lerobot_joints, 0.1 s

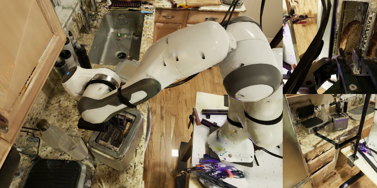R joints 23 16 -15 -109 8 101 100, 493 101 206, -41 2 -91, 91 -10 -41, 22. Camera 328 399 934, 13 -56 -82, -97 -23 0
{"j1.pos": 22.8, "j2.pos": 16.0, "j3.pos": -14.6, "j4.pos": -108.9, "j5.pos": 8.1, "j6.pos": 101.4, "j7.pos": 100.2, "grip.pos": 24}

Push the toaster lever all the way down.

{"j1.pos": 20.1, "j2.pos": 7.9, "j3.pos": -16.3, "j4.pos": -114.9, "j5.pos": 9.6, "j6.pos": 105.9, "j7.pos": 96.0, "grip.pos": 0}
